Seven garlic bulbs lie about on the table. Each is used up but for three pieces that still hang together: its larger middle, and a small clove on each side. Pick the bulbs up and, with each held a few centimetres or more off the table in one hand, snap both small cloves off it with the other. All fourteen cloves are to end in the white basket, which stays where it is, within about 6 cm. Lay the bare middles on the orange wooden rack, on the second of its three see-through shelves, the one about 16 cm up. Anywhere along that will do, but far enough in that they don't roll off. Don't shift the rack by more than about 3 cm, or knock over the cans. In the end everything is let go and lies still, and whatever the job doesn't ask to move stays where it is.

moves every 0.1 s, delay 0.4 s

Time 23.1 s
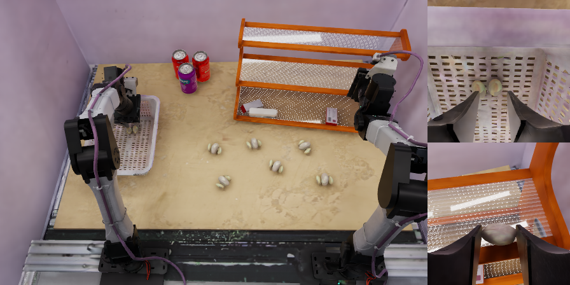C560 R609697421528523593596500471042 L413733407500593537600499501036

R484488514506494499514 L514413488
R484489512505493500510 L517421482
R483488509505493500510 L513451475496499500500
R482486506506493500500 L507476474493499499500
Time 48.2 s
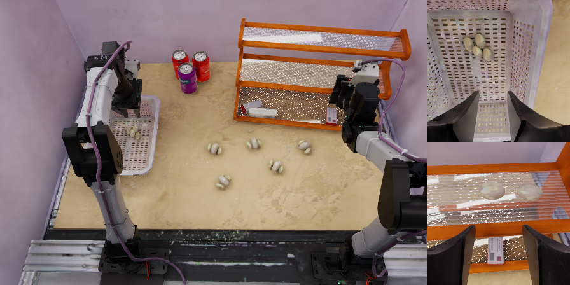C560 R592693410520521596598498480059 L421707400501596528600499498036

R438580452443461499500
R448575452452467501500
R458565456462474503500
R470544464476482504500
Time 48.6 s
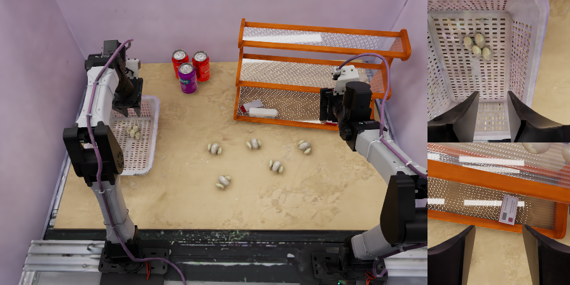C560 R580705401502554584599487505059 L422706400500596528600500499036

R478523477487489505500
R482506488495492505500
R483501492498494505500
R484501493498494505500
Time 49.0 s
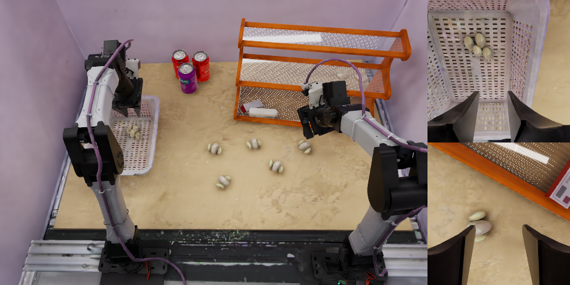C560 R569727391486585551593494535059 L422706400500596528600500499036

R484501493498495505500
R484501493498495505500
R485501493498495504500
R486501493498496504500
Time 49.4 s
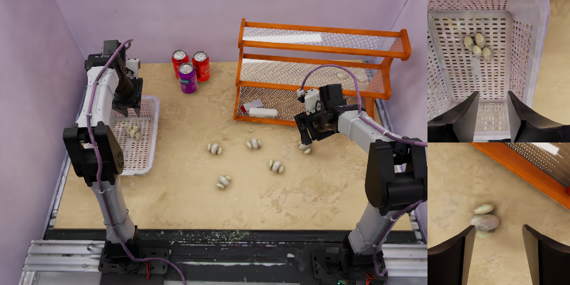C560 R568730389484588545592497539059 L422706400500596528600500499036

R490501494498497503500
R495501494
R500501495
R501501496
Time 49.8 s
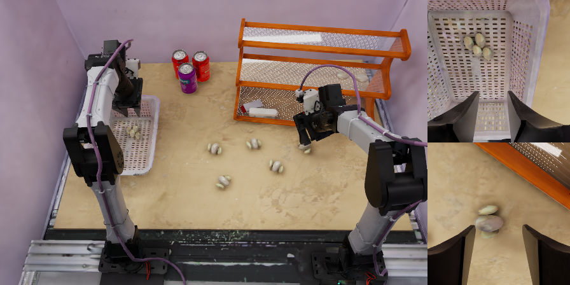C560 R566730389481587545591499541059 L422706400500596528600500499036

R502501497
R502500498
hold
R501498501
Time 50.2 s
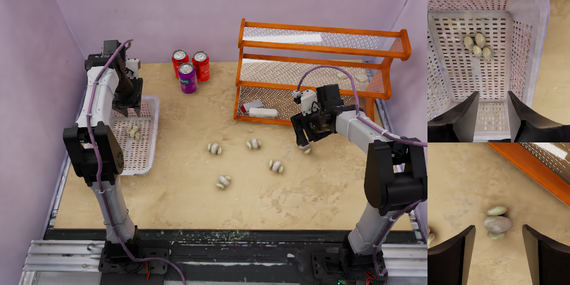C560 R563730388478587543590502543059 L422706400500596528600500499036

R501498501
R501498501
R501498501
R501498501
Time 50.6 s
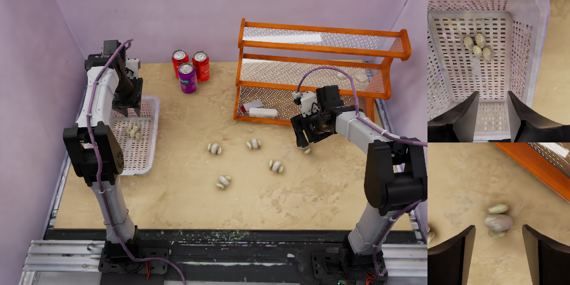C560 R563731387478588542590502543059 L422706400500596528600500499036

R501498501
R501498501
R501504501502502500500
R501509500503503501500
R501519500505505501500
R500524503508507502500
R500519508509506502500
R499510513509505502500
R498499518509504502500
R498498515506503501500
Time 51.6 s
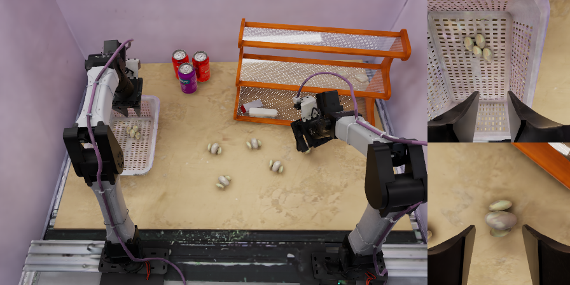C560 R564735384478588542591503542059 L422706400500596528600500499036

R499500510504502500500
R500500507503502500500
R500501507
R500501506
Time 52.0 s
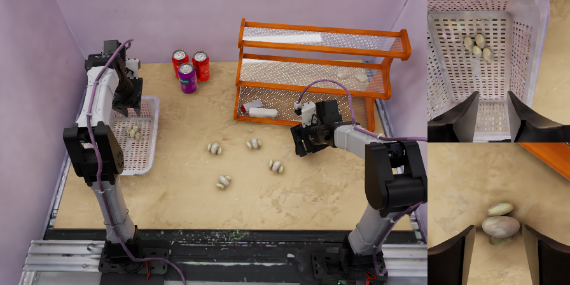C560 R564739384478586547592502539059 L422706400500596528600500499036

R499501505501501500460
R500502503500501500460
R499502501500500500460
R499502501500500500460
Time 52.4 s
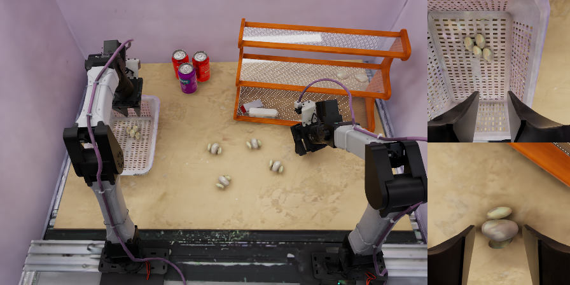C560 R564739385478585549592502539059 L422706400500596528600500499036

R499503501500500500460
R500503500499500500460
R500503500
R500503499
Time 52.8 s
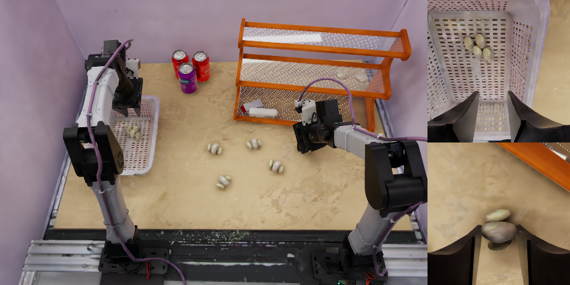C560 R564739386478584550593502538042 L422706400500596528600500499036

R500502499
R500502499
R500502499
R500502499
hold
R501502499
R501502499
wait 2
R501502499
hold
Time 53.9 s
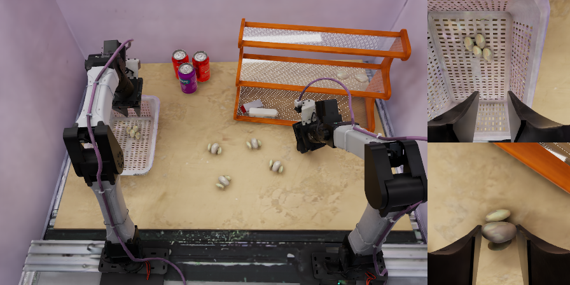C560 R563739386478584550593502538042 L422706400500596528600500499036

R501494499
R501486499
R493471498504496499490 L505499499500502498500
R485456497508492498490 L510498497501504496500
R460444496522481497490 L534495490502515487500
R439434495534471496490 L558491483504526478500
R423433494545464495490 L582487474506537469500
R418438494550461496490 L596477470510543463500
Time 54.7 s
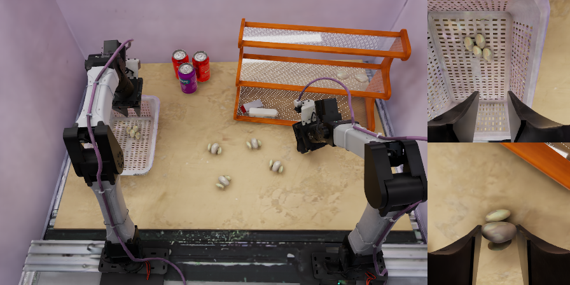C560 R563739385479585548592502538042 L422706400500596528600500499036

R419440499554463498490 L602470470513545459500
R420437502557465500490 L603469470515546457500
R419429504559469504490 L603471469515546455500
R417421504561470508490 L603471467514545453500
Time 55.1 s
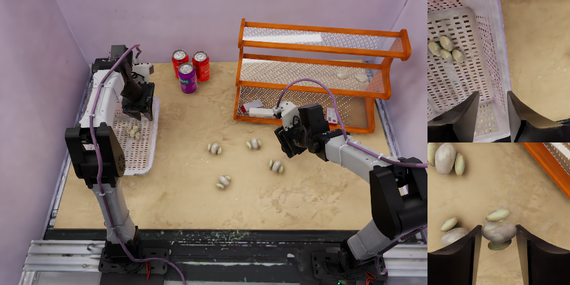C560 R544726380465574558578488562042 L435708396522594525596483479036

R431425506554477511490 L598471467514541454500
R448437505545483510490 L593471468513538455500
R473449505532491509490 L577481474510527465500
R487455504523495508490 L563489481507519474500
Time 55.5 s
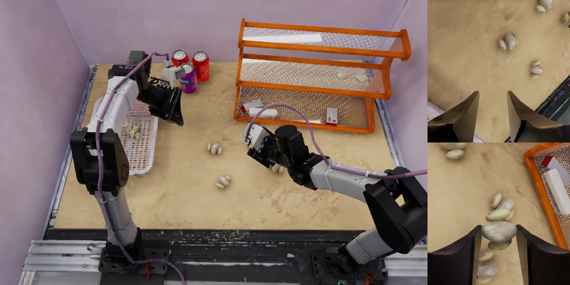C560 R518719375441548565549458576042 L464703389563576515568455442036

R496462502516498507490 L545498488503510483500
R499470500511498505490 L534500493500505488500
R499476499509498504490 L521499495499503492500
R500479498507498504490 L513499495498502494500
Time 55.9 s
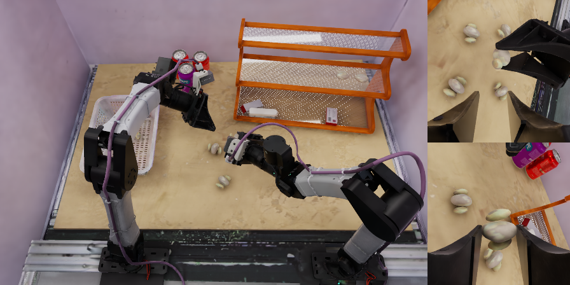C560 R502710376428523565539436566042 L490699381587549497528446420036

R500480498507499504490 L507499494497502495500
R500483498505499503490 L504501492496502496500
R500485498504499503490 L503502491495502496500
R499488499502499502490 L503503489495503496500
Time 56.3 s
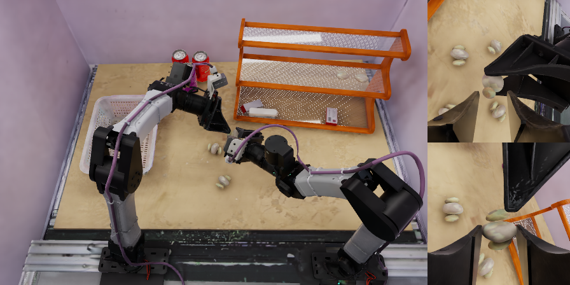C560 R502706377427517566540432562042 L500699380590542495519448417036

R500495499 L502503489495503496500
L502502489495503497500
R500504500 L502502490496502497500
R500504500 L502499493497502498500
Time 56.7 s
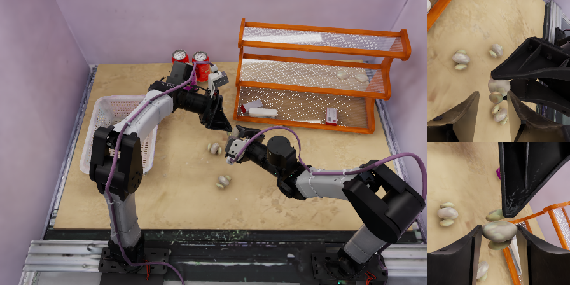C560 R501702377426512566541430559042 L501699381591541496520449416036

R501504500 L501499495
R501504500 L501496499
R501504500 L500497500
R501504500 L500498501
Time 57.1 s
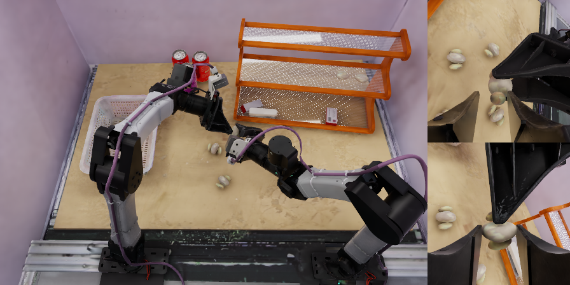C560 R501701376425511566541430558042 L501700379592539493517445418036

R501503500
R500503501 L499498501
R500502501 L500498502
L500498502
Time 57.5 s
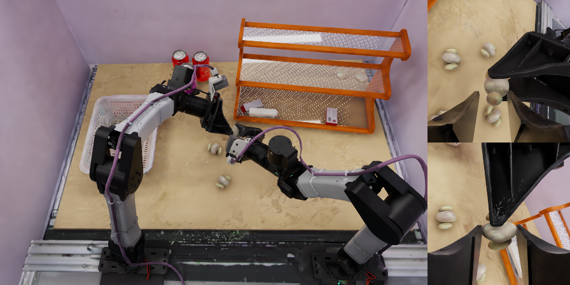C560 R501701376425511566541430559042 L502700378592538492516444419036

L500497503
L500498503
L500499502
hold
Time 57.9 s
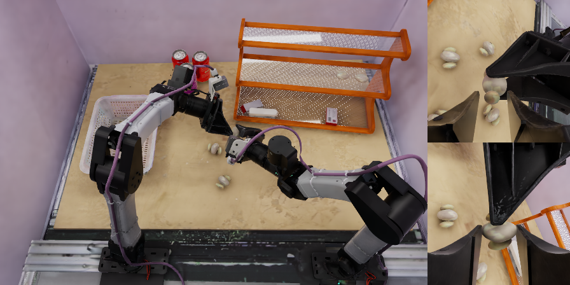C560 R501702376425512565541430559042 L502700378592538491516443419036

hold
L500502501
L500502501501500500464
L500502501501500500464
